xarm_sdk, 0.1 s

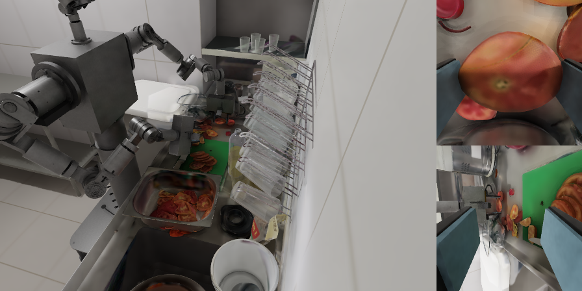R 392 53 223, 24 82 -51, -1 -53 -85, 47. L 396 440 54, 1 1 -100, -100 -4 -1, 70. Camera 726 -793 888, -21 75 -63, 96 27 0
right.set_servo_cartesian([392.1, 52.9, 223.4, -121.1, -7.0, -12.2])
right.set_gripper_position(484)
left.set_servo_cartesian([396.0, 439.6, 54.3, -179.6, 0.3, -87.8])
left.set_gripper_position(728)

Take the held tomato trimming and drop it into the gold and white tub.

right.set_servo_cartesian([391.9, 53.1, 223.2, -121.1, -7.0, -12.1])
right.set_gripper_position(480)
left.set_servo_cartesian([396.0, 436.6, 53.0, -179.6, 0.0, -87.9])
left.set_gripper_position(598)
